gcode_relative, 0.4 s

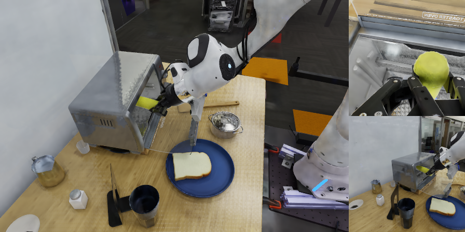R 619 -7 143, 70 -15 -70, -3 97 -24, 37. Camera 365 550 653, 22 -70 -68, -95 -30 0

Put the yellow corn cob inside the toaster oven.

G91 G1 X26.9 Y3.1 Z-8.2 A0.5 B-3.2 C-0.2 S0.0
